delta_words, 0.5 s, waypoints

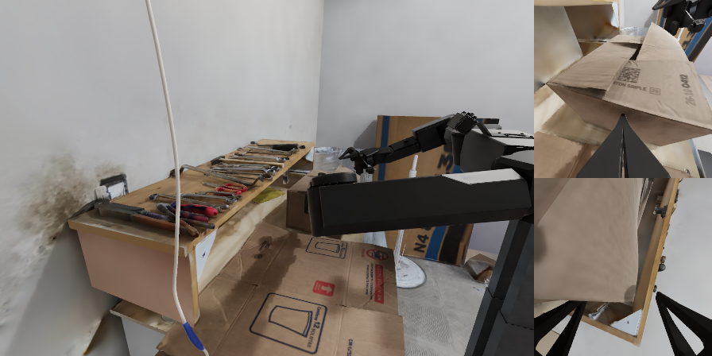R 350 336 1161, -94 26 -21, -21 -95 -25, 99. L 188 390 869, 14 38 91, 99 1 -16, 0. Camera 529, 0 32 95, 100 0 0

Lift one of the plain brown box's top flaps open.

R right 8 up 6 near 20 tipnear 1 ccw 3 tipright 1 L right 29 up 11 near 1 ccw 1 tipright 1
